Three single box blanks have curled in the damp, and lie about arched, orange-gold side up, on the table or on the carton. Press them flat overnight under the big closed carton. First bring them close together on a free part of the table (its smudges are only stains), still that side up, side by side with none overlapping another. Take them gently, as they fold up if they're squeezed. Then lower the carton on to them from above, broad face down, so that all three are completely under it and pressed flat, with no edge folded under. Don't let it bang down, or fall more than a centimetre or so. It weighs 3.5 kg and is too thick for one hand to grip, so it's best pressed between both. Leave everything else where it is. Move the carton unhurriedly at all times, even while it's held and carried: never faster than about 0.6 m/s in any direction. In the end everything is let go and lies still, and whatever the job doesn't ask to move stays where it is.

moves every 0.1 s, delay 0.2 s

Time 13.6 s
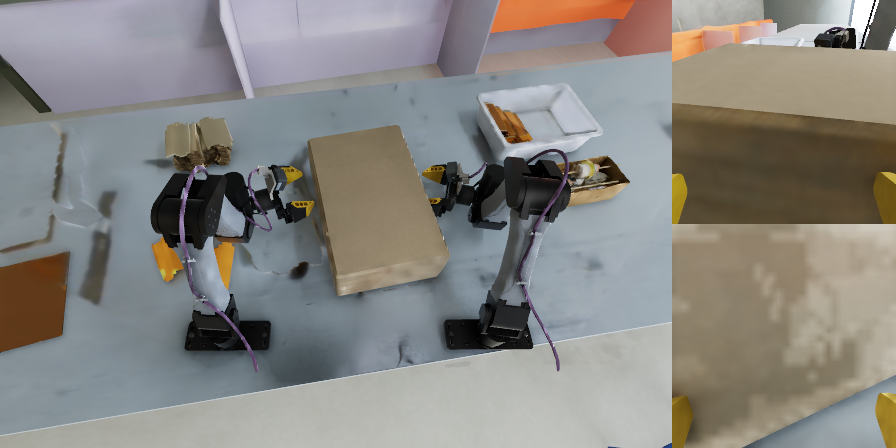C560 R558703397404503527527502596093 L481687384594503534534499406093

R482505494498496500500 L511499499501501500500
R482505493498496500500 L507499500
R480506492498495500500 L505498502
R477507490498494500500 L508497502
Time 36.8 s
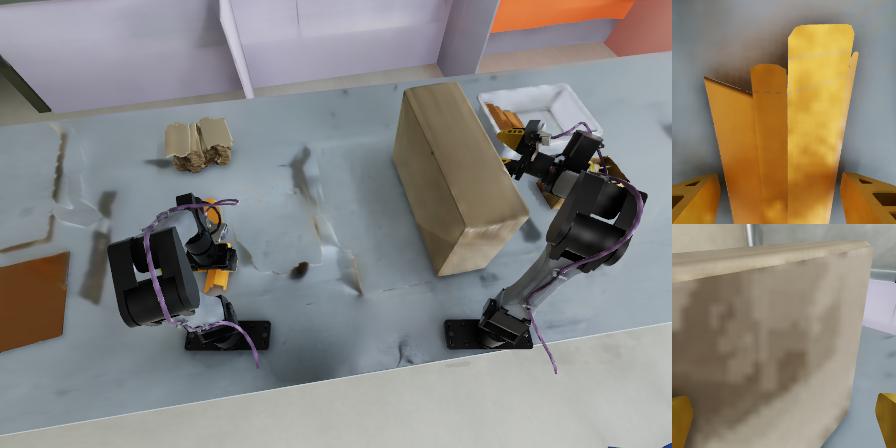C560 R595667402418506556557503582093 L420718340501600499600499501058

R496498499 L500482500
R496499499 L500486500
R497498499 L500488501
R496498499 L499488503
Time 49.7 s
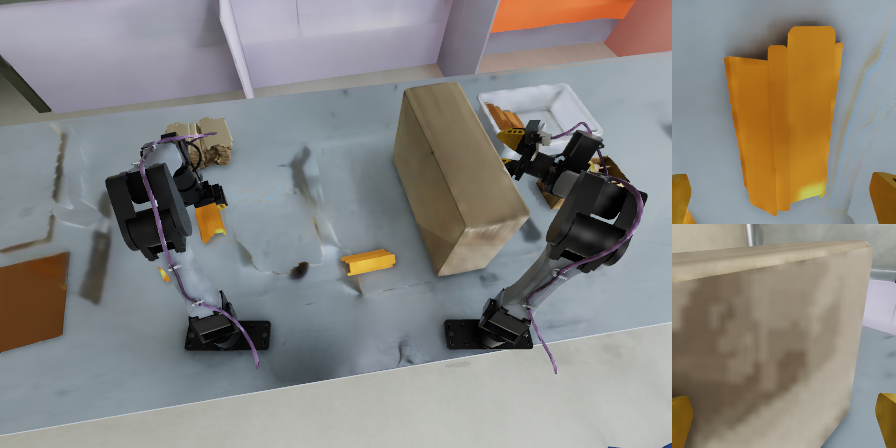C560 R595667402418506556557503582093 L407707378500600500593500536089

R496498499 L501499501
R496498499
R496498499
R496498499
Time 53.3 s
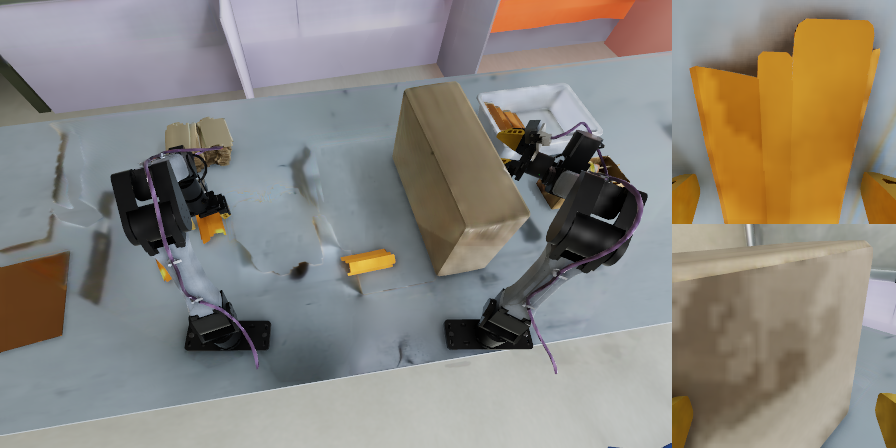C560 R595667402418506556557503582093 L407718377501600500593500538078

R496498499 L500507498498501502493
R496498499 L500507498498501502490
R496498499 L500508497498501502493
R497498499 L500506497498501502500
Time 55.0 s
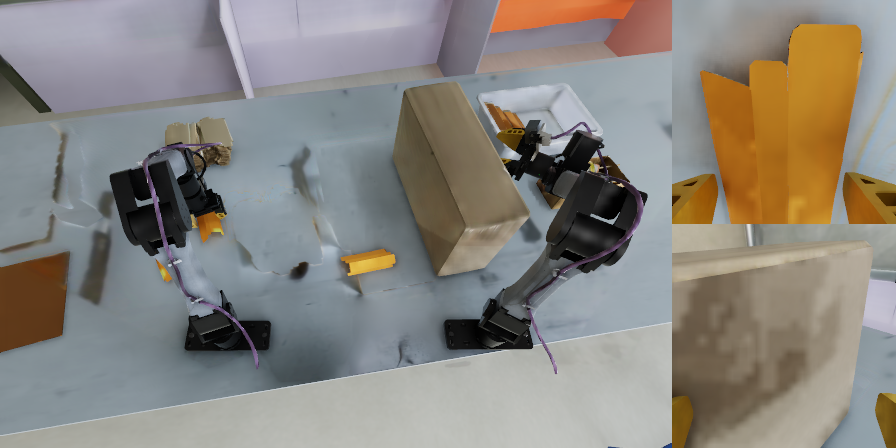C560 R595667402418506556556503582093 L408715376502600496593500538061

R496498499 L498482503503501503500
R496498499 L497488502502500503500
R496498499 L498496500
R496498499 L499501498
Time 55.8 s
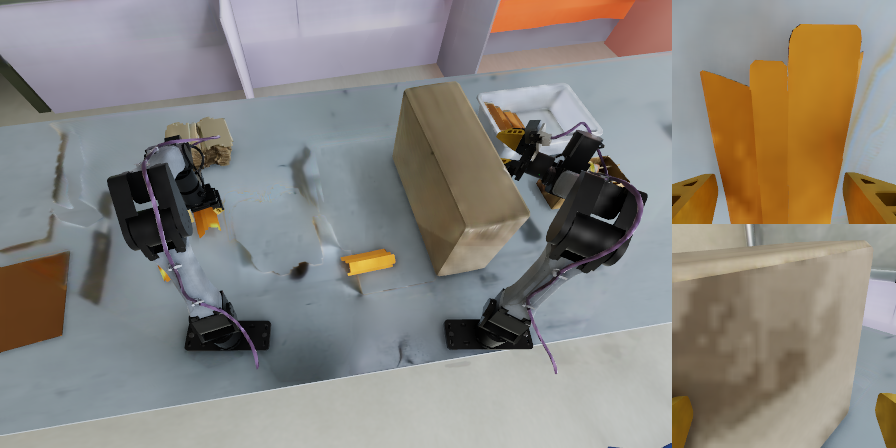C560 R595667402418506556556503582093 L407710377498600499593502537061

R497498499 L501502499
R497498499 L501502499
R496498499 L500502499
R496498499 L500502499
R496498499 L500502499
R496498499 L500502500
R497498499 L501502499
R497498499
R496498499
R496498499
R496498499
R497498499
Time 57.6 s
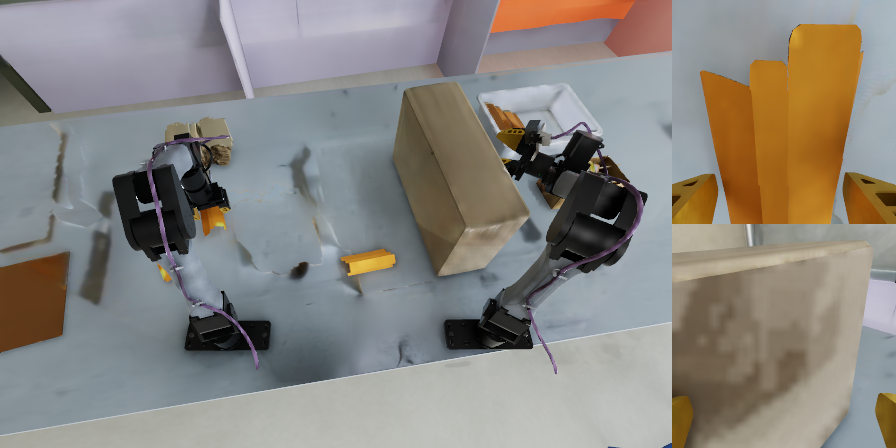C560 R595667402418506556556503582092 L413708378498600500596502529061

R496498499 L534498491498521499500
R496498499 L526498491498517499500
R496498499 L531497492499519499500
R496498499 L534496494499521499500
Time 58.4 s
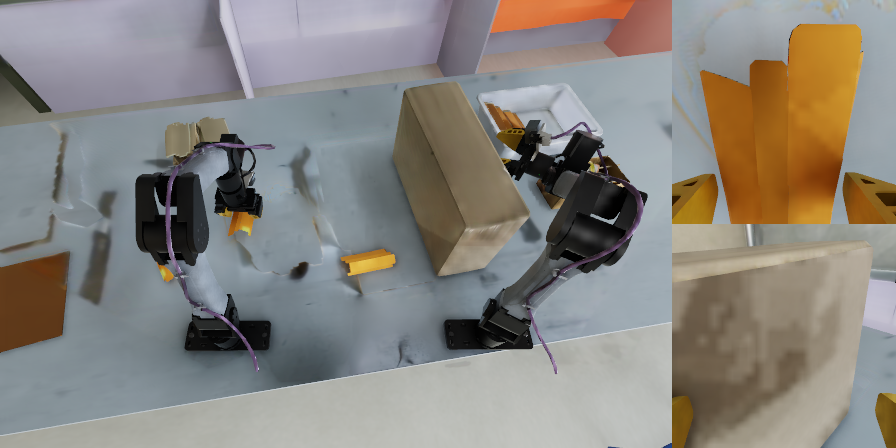C560 R595667402418506556556503582092 L435707375498600500600502492061

R497498499 L531497493499519499500
R496498499 L533497494499521499500
R497498499 L525497495499517499500
R497498499 L530497494499519499500
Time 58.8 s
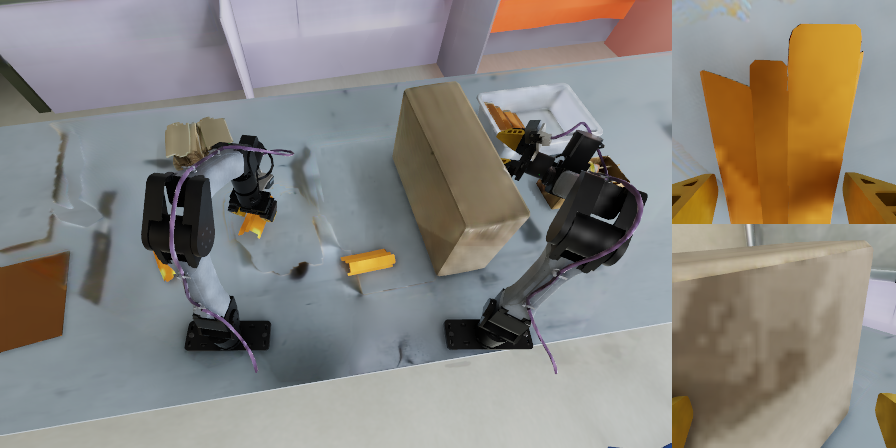C560 R595667402418506556556503582092 L445707374498600500597502475061

R496498499 L533497495499521499500
R497498499 L526497497499517499500
R496498499 L532497497499519499500
R497498499 L535497499499520499500
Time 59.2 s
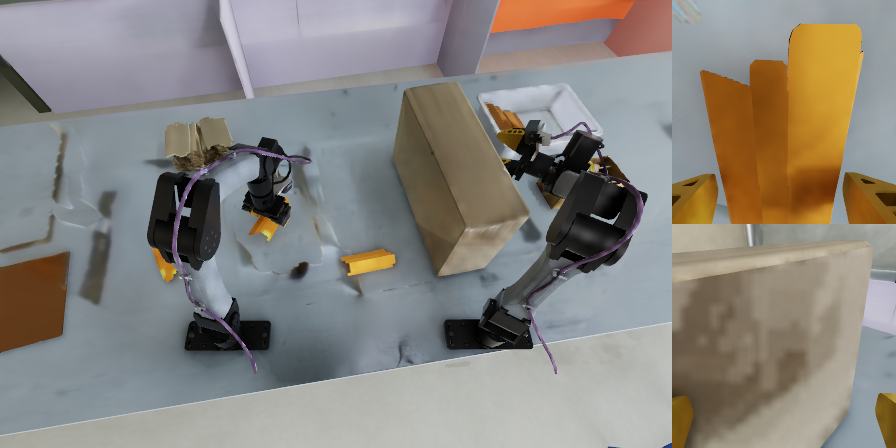C560 R595667402418506556556503582092 L455707372498600500590502457061

R496498499 L529497501499517499500
R496498499 L534499500498519499500
R496498499 L535503498496520500500
R497498499 L529504498496517500500
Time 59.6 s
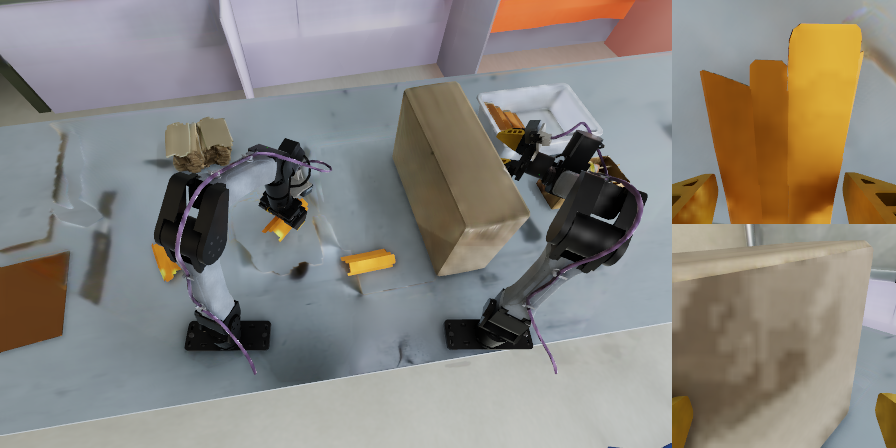C560 R595667402418506556556503582092 L465706371499600503581503442061

R497498499 L534503496496519500500
R496498499 L536502496496520501500
R496498499 L533502498496518501500
R496498499 L536503496496519501500
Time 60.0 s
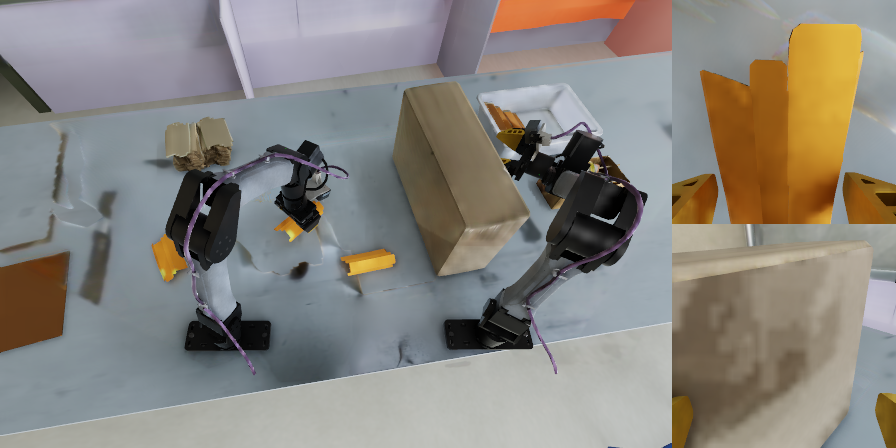C560 R595667402418506556556503582092 L475706370499600503570503429061

R496498499 L536504494496520501500
R496498499 L533504495496518501500
R497498499 L537504495496519501500
R496498499 L538505494495519502500
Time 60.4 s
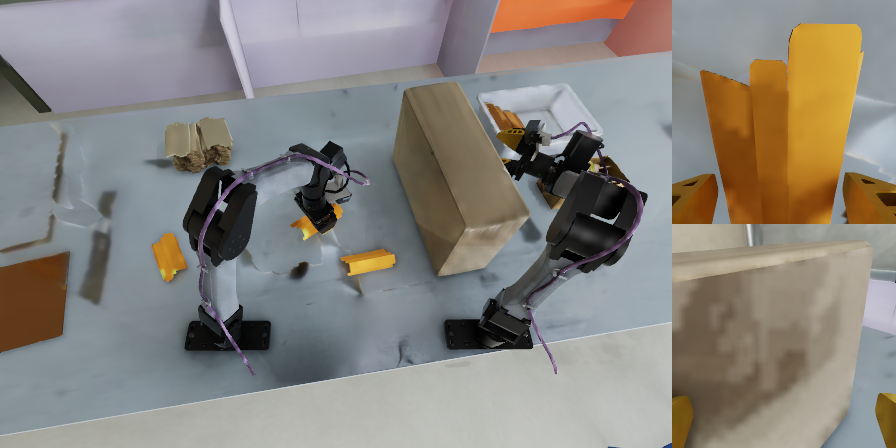C560 R595667402418506556556503582092 L487705370500600503556503417061

R496498499 L536505495495519502500
R496498499 L538507493495519502500
R496498499 L537508492495519502500
R496498499 L537508492495519502500
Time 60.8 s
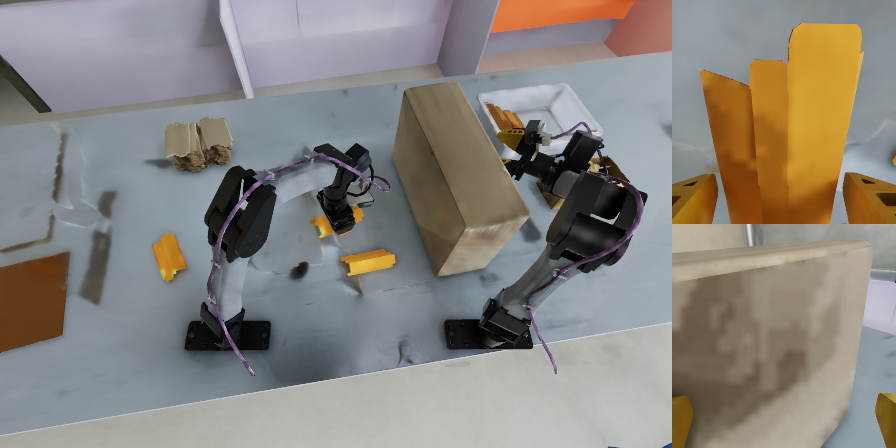C560 R595667402418506556556503582092 L500705370500600504541503409061

R496498499 L524508493495514502500
R496498499 L514516493495510502500
R496498499 L507522495495507503500
R496498499 L507526496495506502500
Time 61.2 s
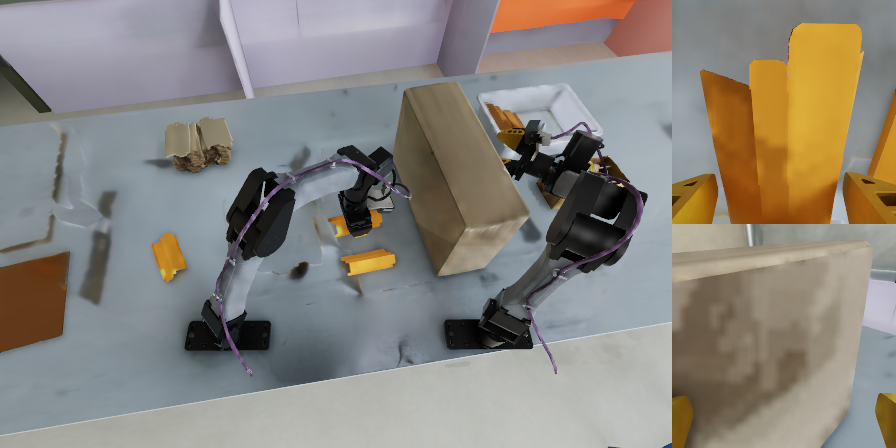C560 R595667402418506556556503582092 L511706368501600504526504404061

R496498499 L509527497496506502500
R496498499 L510523499497506500500
R496498499 L509521500497505500500
R496498499 L507520500497504500500
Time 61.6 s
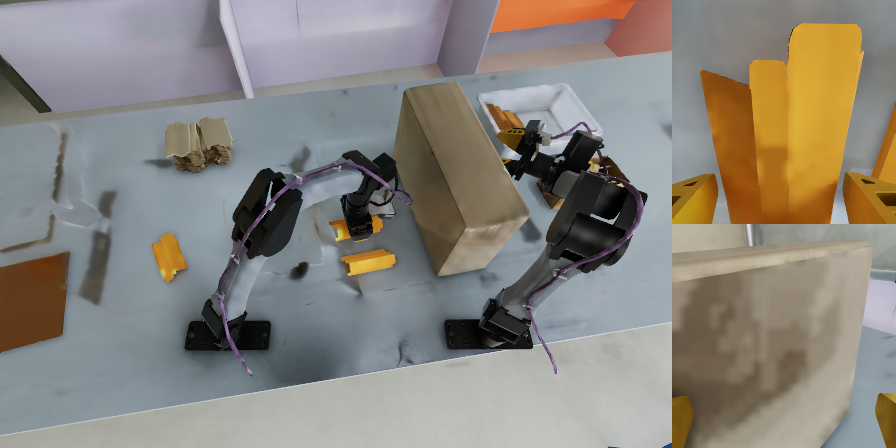C560 R595667402418506556556503582092 L512710367498600502523502403061

R496498499 L505521500497503500500
R496498499 L505521500497503499500
R496498499 L504520499497503500500
R496498499 L502521497497503500500
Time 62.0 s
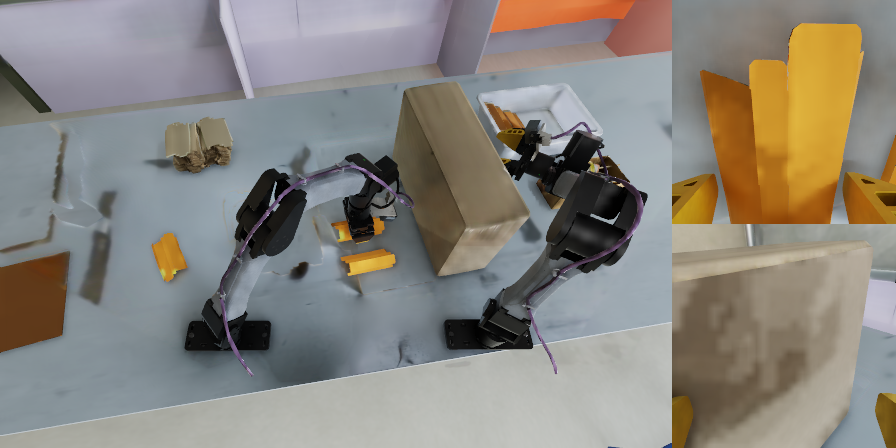C560 R595667402418506556556503582092 L513712368499600502522502402061

R496498499 L501520497496503501508
R496498499 L501518496496503501508
R496498499 L502515497496503501516
R496498499 L502514497496503501512
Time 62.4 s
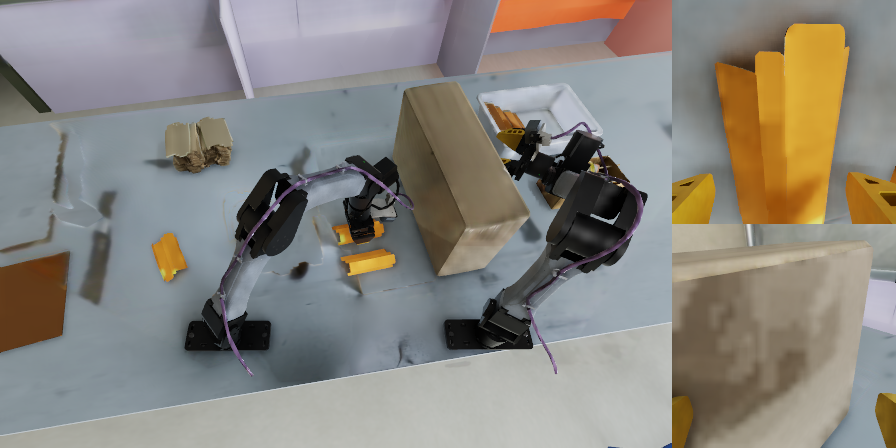C560 R595667402418506556556503582092 L513714368499600503522503402066

R496498499 L502514497496503501506
R496498499 L502512497497502500500
R496498499 L503505499
R496498499 L503499500
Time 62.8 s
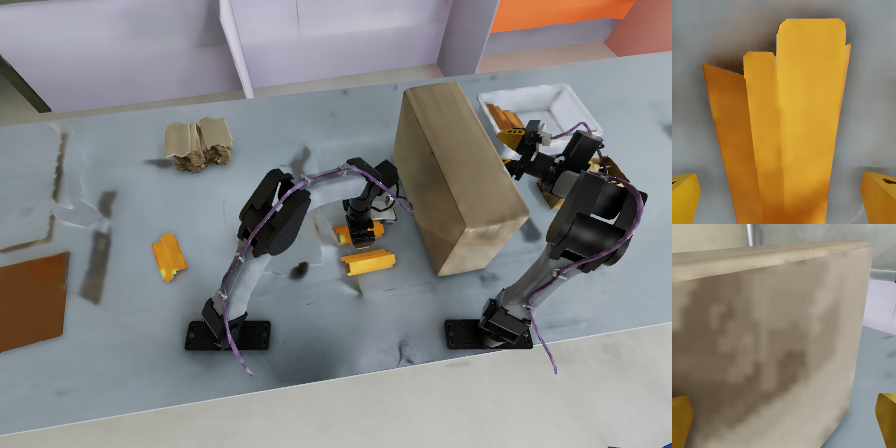C560 R595667402418506556556503582092 L513717367498600500520501402080

R496498499 L502499500
R496498499
R496498499
R496498499
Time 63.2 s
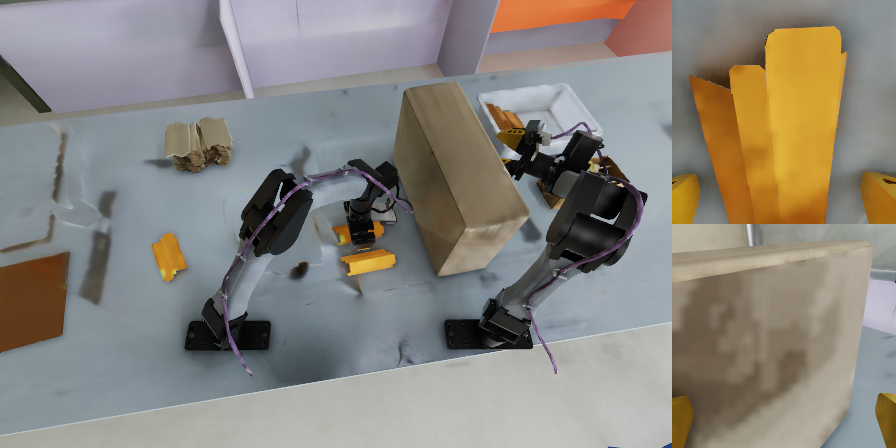C560 R595667402418506556556503582092 L514718367499600499519500402080

R496498499
R496498499 L499485500
R496498499 L498471500
R496498499 L484467498500496500500
R496498499 L469466496500493500500
R496498499 L458468493500491501500
R496498499 L450473494500488501500
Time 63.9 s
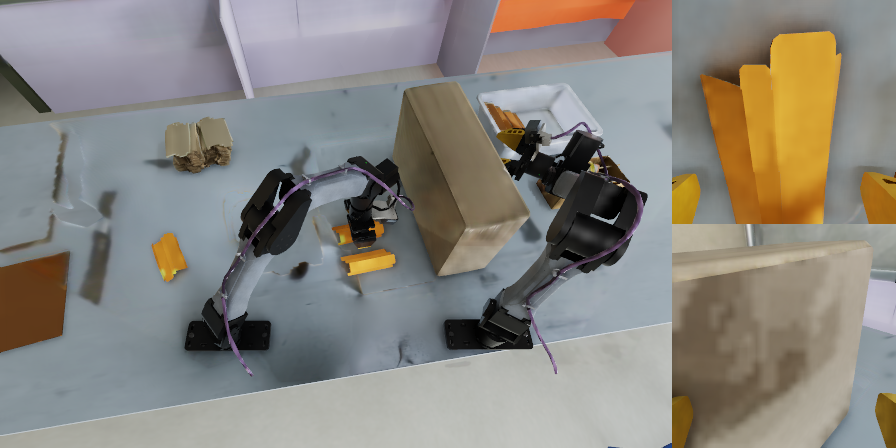C560 R595667402418506556556503582092 L513715367499600499519500402080

R496498499 L449480496500486500500
R496498499 L448487494500484500500
R496498499 L465489498502487499500
R496498499 L469489500503487498500
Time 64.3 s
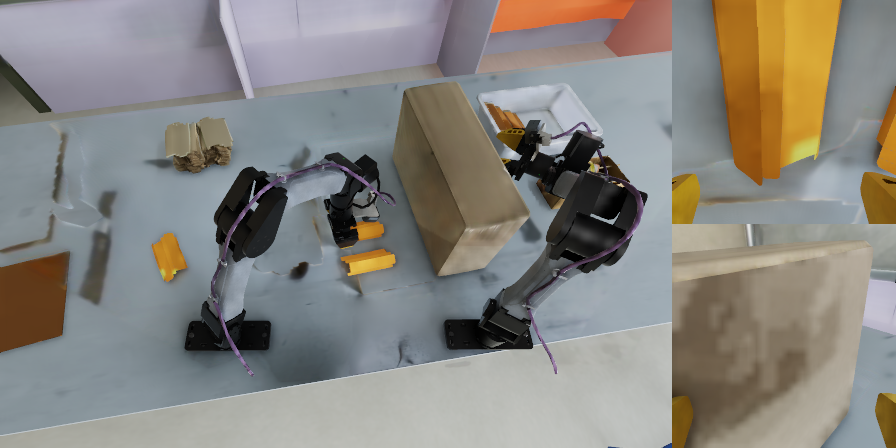C560 R595667402418506556556503582092 L499710364497600497528498404080

R496498499 L467489501504486497500
R496498499 L456489498503483498500
R496498499 L466488501504486498500
R496498499 L468488501504485498500
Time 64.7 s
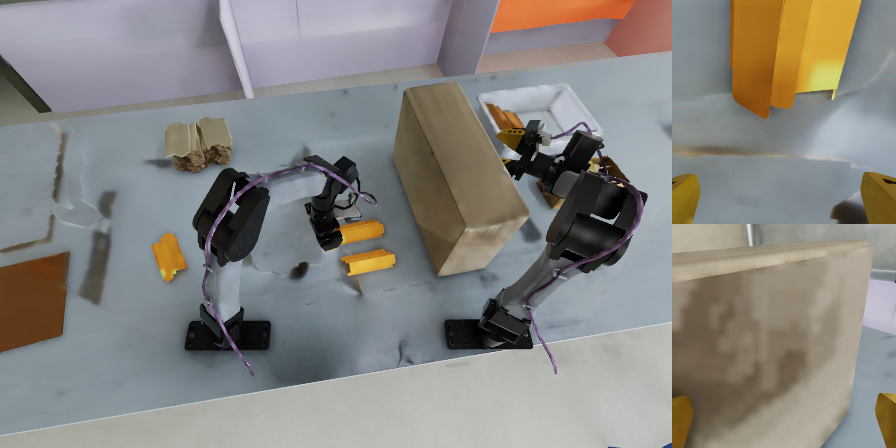C560 R595667402418506556556503582092 L488710362497600496538497407080

R496498499 L466491500504484498500
R496498499 L457492496503482499500
R496498499 L452491497503479499505
R496498499 L454491498504478498505
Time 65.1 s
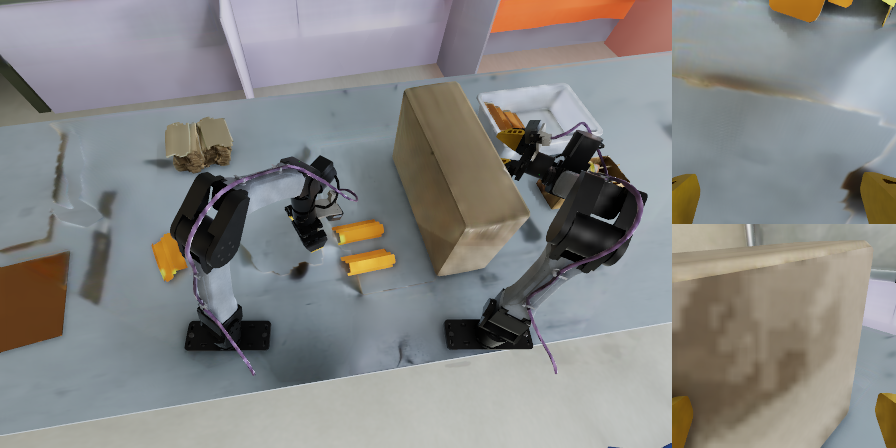C560 R595667402418506556556503582092 L477710361498600496549498413080

R496498499 L460492497504480499500
R496498499 L459493496503479499500
R496498499 L458493496503478499500
R496498499 L464494496503481500500
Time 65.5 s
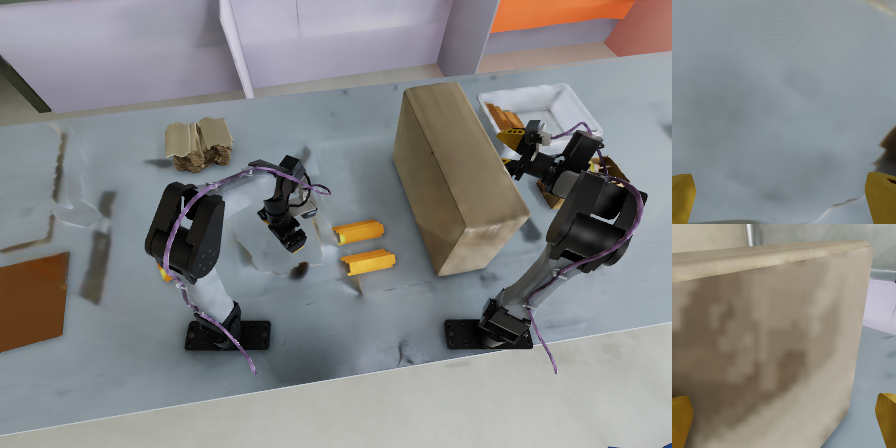C560 R595667402418506556556503582092 L463709359499600496565498424084

R496498499 L463494496503480500500
R496498499 L461494495503478500500
R496498499 L466495495502481500500
R497498499 L464494495502479500500
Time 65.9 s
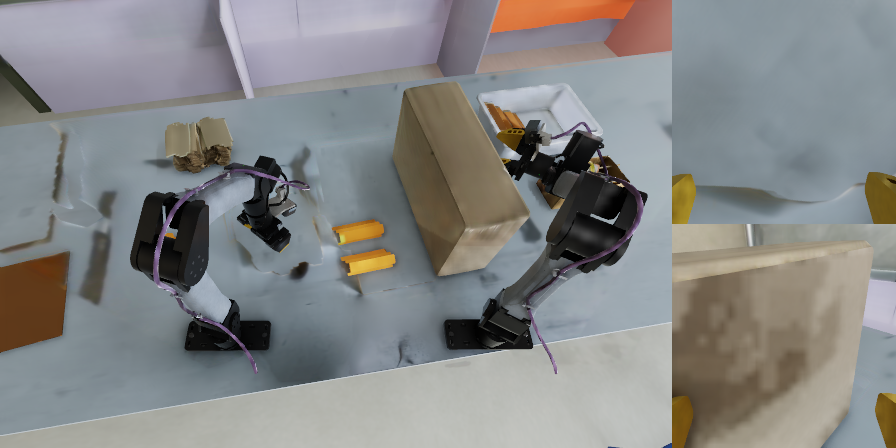C560 R595667402418506556556503582092 L451708358499600497578498438084

R497498499 L463495494502478500500
R496498499 L471496493502482500500
R497498499 L468495493502480501500
R497498499 L466495493502479501500
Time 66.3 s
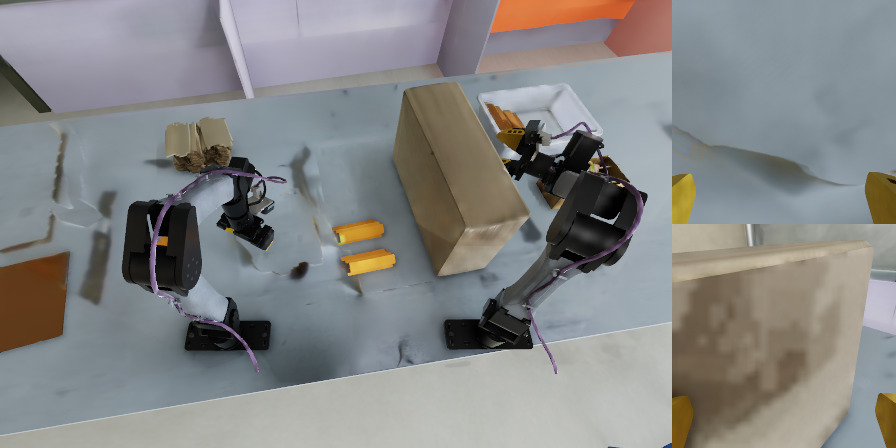C560 R595667402418506556556503582092 L440708357500600497589498455084

R496498499 L458495492502474501500
R496498499 L453496491502472501500
R497498499 L455496491502472501505
R497498499 L456496491501473501505
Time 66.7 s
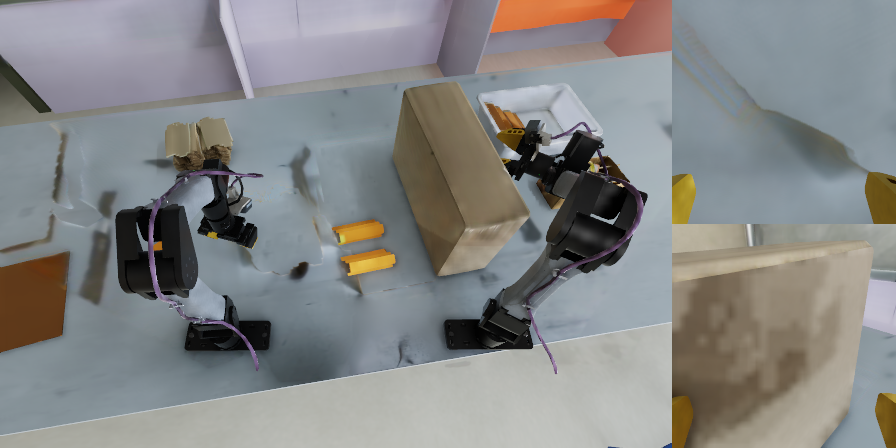C560 R595667402418506556556503582092 L428708356501600498597499475084

R497498499 L456496491501473501500
R496498499 L455496492501473501500
R497498499 L469496496501481501500
R496498499 L468495498501481502500
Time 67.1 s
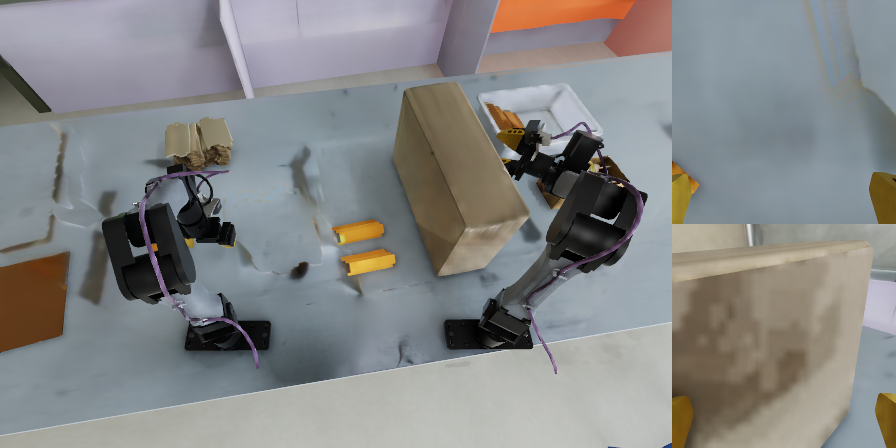C560 R595667402418506556556503582092 L414708353501600498600499502089

R496498499 L464495499501479502500
R496498499 L467495500501482502500
R496498499 L464495498501481502500
R496498499 L467496498501483502500
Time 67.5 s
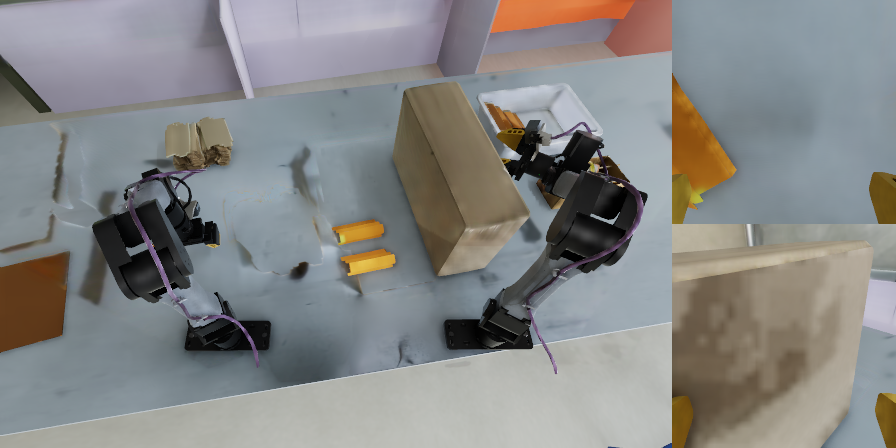C560 R595667402418506556556503582092 L404708351502600498598499520089

R496498499 L466495499501483502500
R497498499 L472495499501485502500
R496498499 L477495499501488502500
R496498499 L480496499501489501500
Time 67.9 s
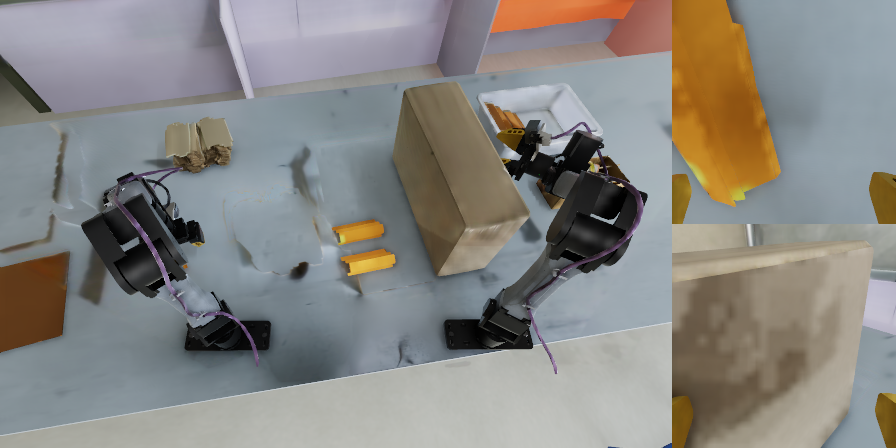C560 R595667402418506556556503582092 L395708350502600499594499535089

R496498499 L480496499500490501500
R496498499 L482496499500491501500
R496498499 L485495499500492501500
R496498499 L487495498500492501500
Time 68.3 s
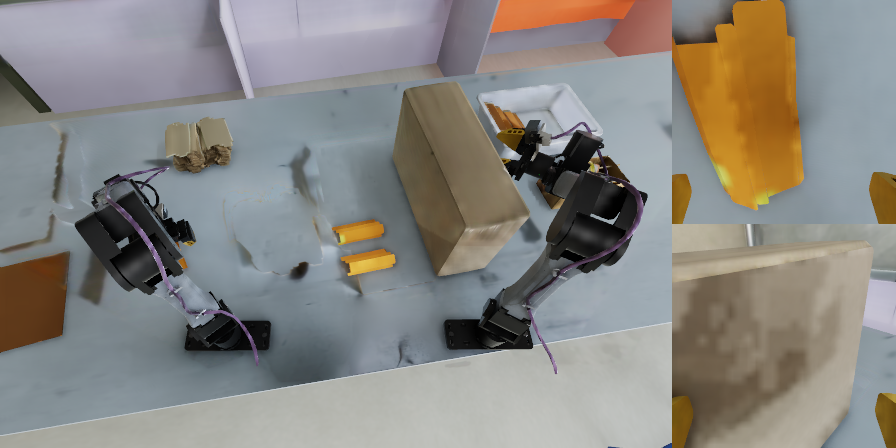C560 R595667402418506556556503582092 L390708349502600499591499542089

R497498499 L487496498500492501500
R496498499 L487496497500492501500
R496498499 L489496498500493501500
R496498499 L491496498500494501500
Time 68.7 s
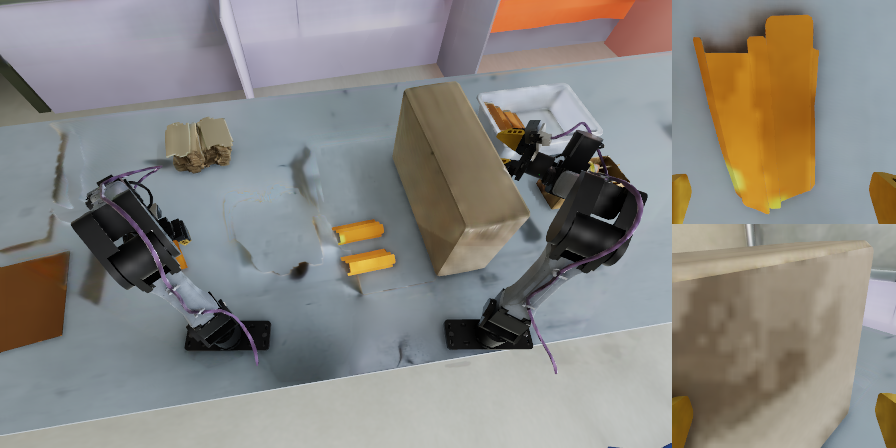C560 R595667402418506556556503582092 L387708349501600499589499546089

R497498499 L494496499500495501500
R496498499 L494496499500495501500
R497498499 L494496499500495501500
R496498499 L495496499500495501500
R496498499 L496496499500496501500
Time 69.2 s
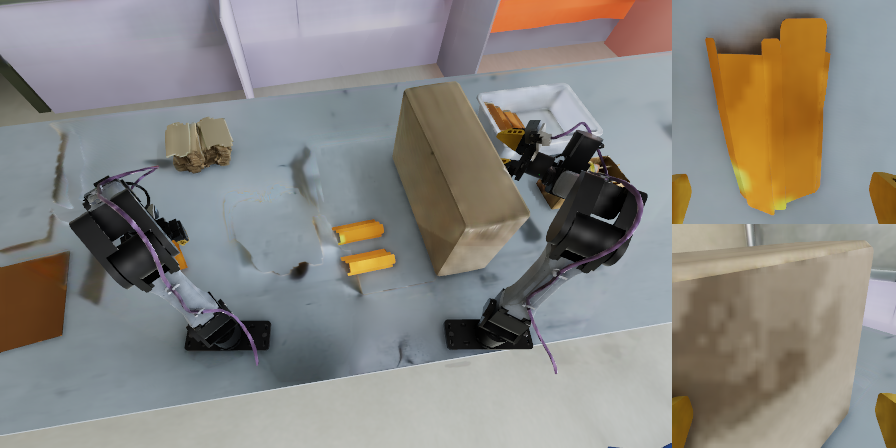C560 R595667402418506556556503582092 L386708349501600500588499548089

R497498499 L498498498
R496498499 L499499498
R496498499 L500499498
R496498499 L500499498
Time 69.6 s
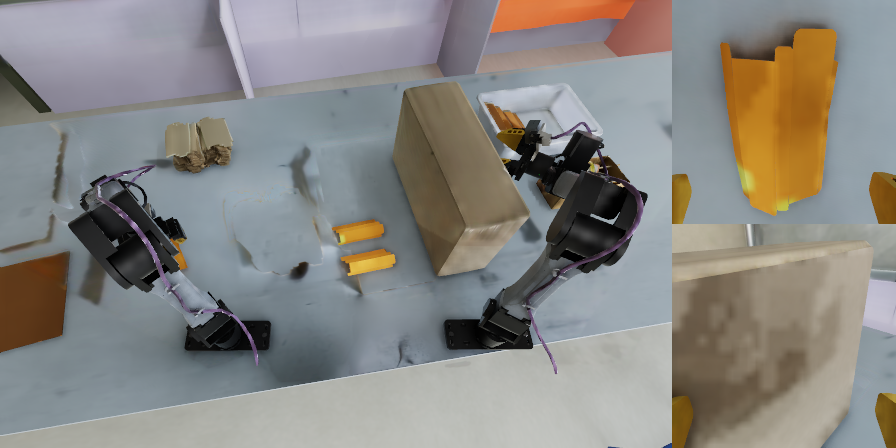C560 R595667402418506556556503582092 L384707349500600500586499551089

R497498499 L500499498
R497498499 L501499498
R496498499
R497498499
R497498499
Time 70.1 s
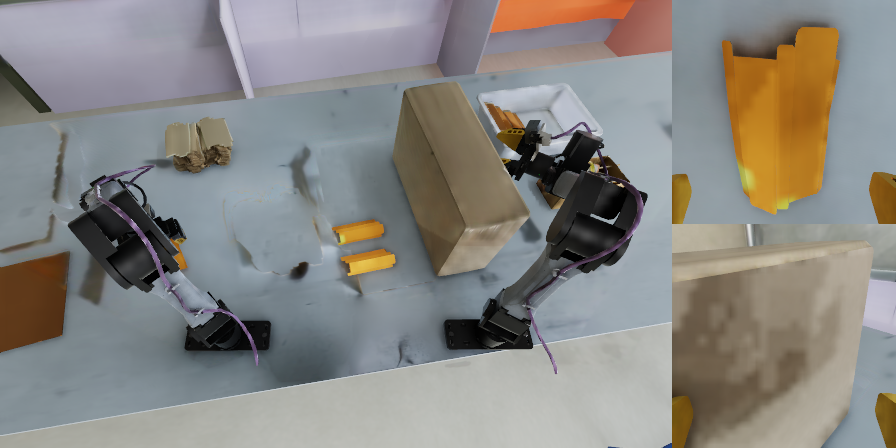C560 R595667402418506556556503582092 L385707349501600500586499551089

R497498499
R496498499 L500509499
R496498499 L500516498500501500500
R496498499 L500521498
R497498499 L501525497
R497498499 L501526498
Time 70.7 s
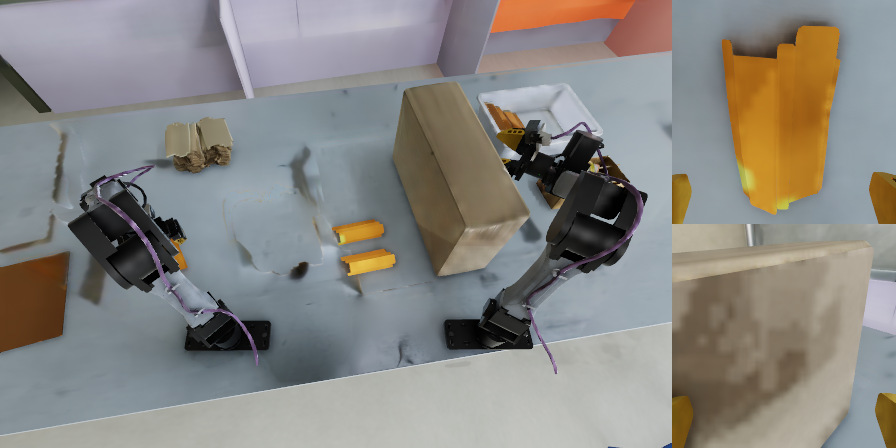C560 R595667402418506556556503582092 L385708349501600500586499551089

R496498499 L500523500
R496498499 L499518501
R496498499 L500515500
R497498499 L500515499
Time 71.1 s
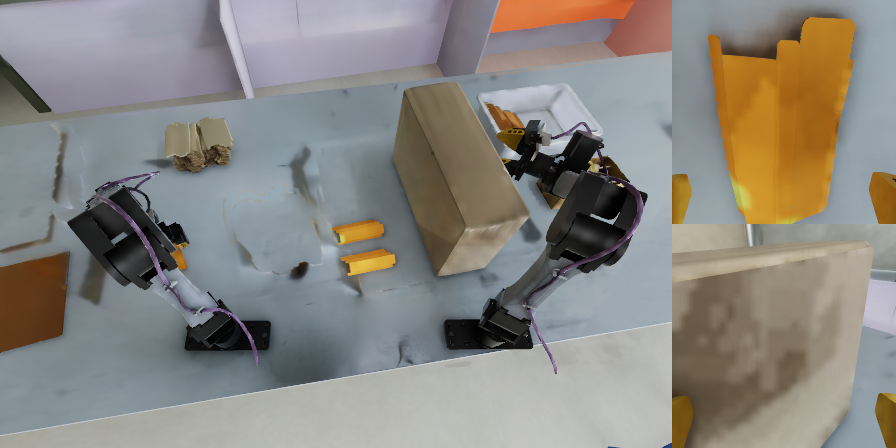C560 R595667402418506556556503582092 L385713349501600499586499552089

R497498499 L502515498
R496498499 L502515498
R496498499 L502515498
R496498499 L502515498
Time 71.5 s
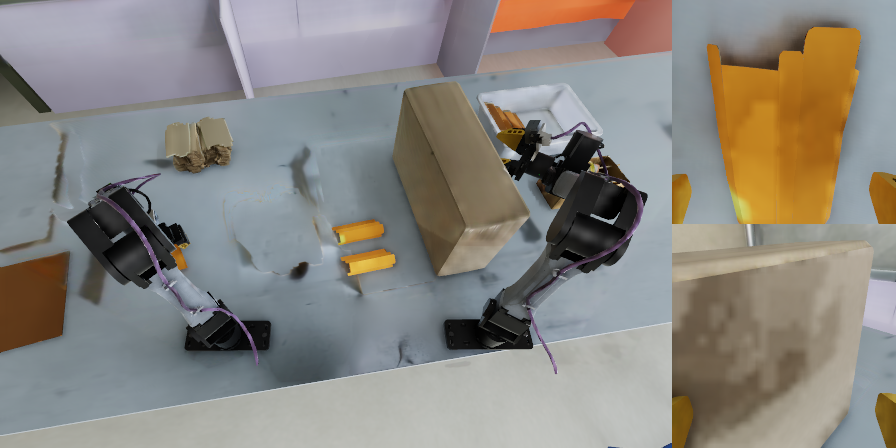C560 R595667402418506556556503582092 L384714349501600500586499552089

R497498499 L502515498
R496498499 L502515498
R496498499 L502513498
R496498499 L502512498
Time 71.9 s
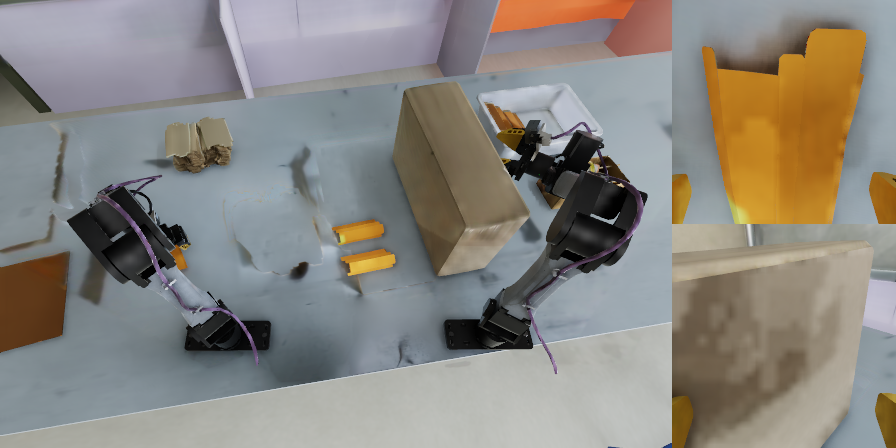C560 R595667402418506556556503582092 L384715349501600500586499552089

R496498499 L502511497
R497498499 L503511497
R496498499 L503511497
R496498499 L502509498
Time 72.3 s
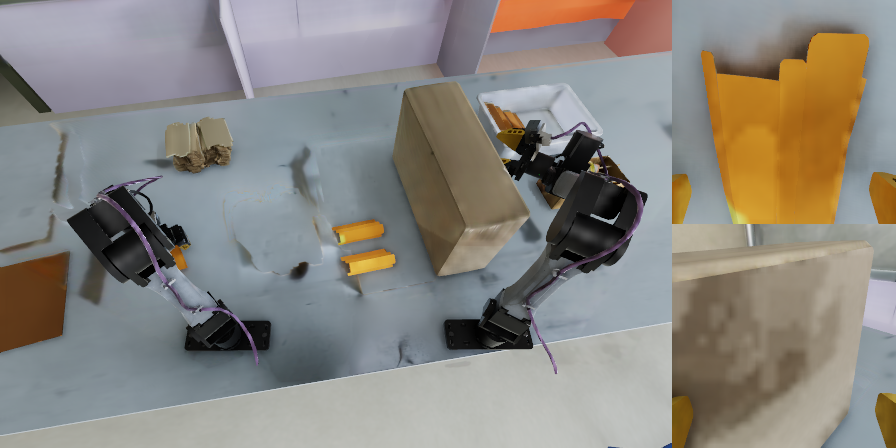C560 R595667402418506556556503582092 L384716349500600500586499552089

R496498499 L500505500
R497498499 L500502500
R496498499 L500502500
R496498499 L500503500499502501500
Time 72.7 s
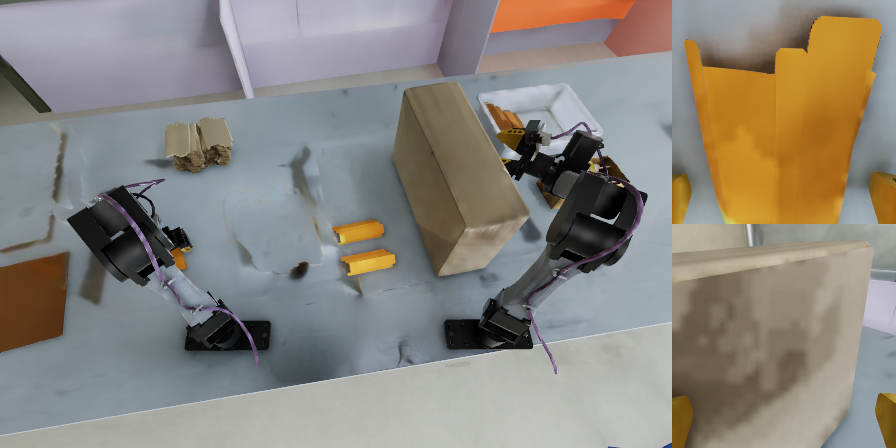C560 R595667402418506556556503582092 L385718348501600499586499552089

R497498499 L500503500499502503500
R496498499 L500503500499502503490
R496498499 L500504499499502502490
R497498499 L500504498498501502488
R496498499 L501504499498502502494
R496498499 L501505499498502502490
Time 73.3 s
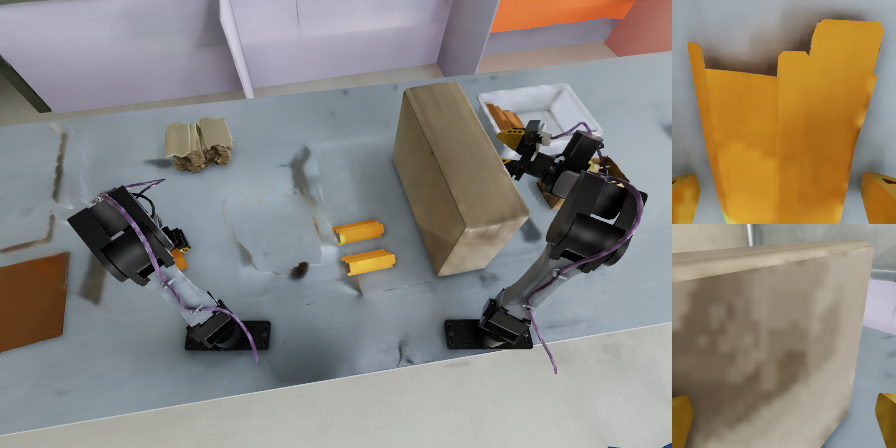C560 R595667402418506556556503582092 L385718348501600500586500552078

R496498499 L500505498498501502493
R496498499 L500506498498501501490
R497498499 L501506497498501501493
R496498499 L501506497
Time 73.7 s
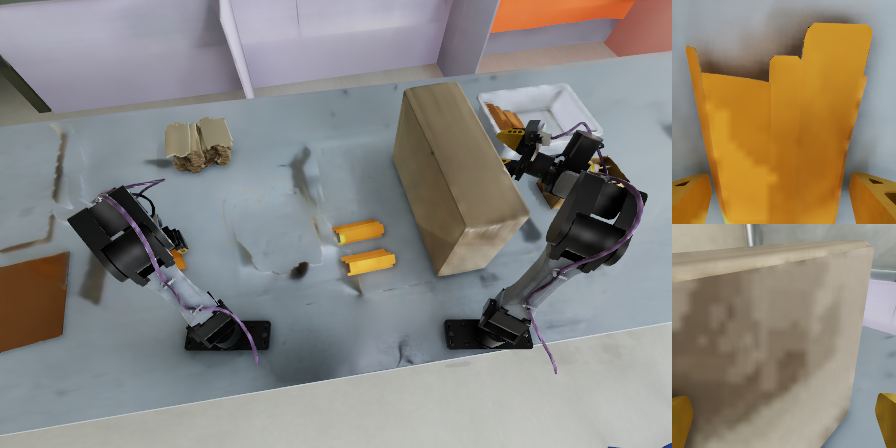C560 R595667402418506556556503582092 L384718349500600500586500552066

R497498499 L501505497497501501500
R496498499 L501497496497501501500
R496498499 L501488497
R496498499 L500481497
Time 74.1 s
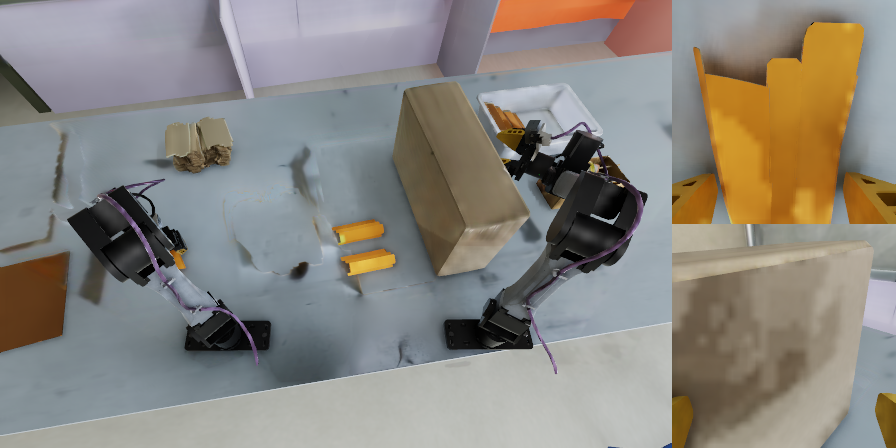C560 R595667402418506556556503582092 L384718349500600500586500552061

R497498499 L500474498
R497498499 L499472500
R496498499 L498471502
R496498499 L499476501501501503500
R496498499 L500480501
